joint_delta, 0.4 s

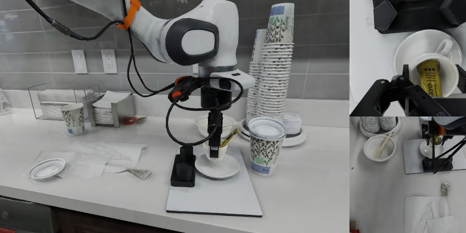R joints -29 33 -2 -91 2 124 34, 603 -348 76, 1 0 -100, 90 44 1, 63. Camera 138 -580 353, 74 58 -34, 60 -80 -4

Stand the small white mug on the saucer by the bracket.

R501500498501501495500460
